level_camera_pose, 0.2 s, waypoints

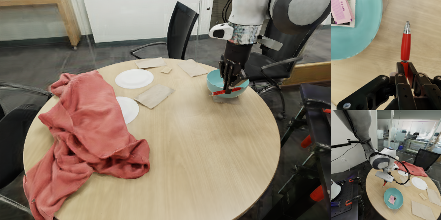R 212 349 517, 0 100 -1, 31 -1 -95, 11. Camera 459, -1 65 76, 100 1 0
R553587379500600499531499405011

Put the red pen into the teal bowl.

R557584390500600500531500405000
